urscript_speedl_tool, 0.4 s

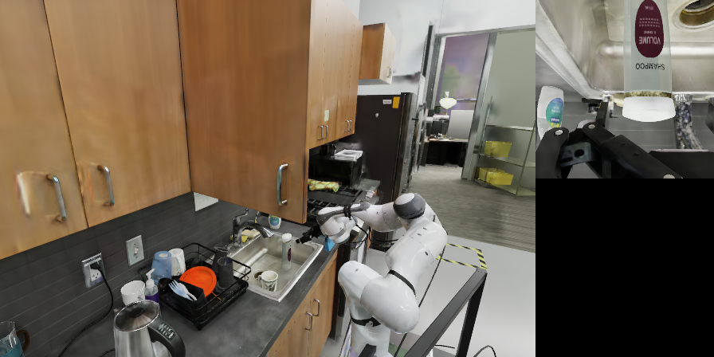R 178 715 1335, -70 57 42, -52 0 -86, 89. Camera 802, 0 27 96, 100 0 0

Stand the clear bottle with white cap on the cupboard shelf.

speedl(in_tool([0.001, 0.001, 0.002, 0.01, 0.00, 0.00]), a=5)
rq_move(1)
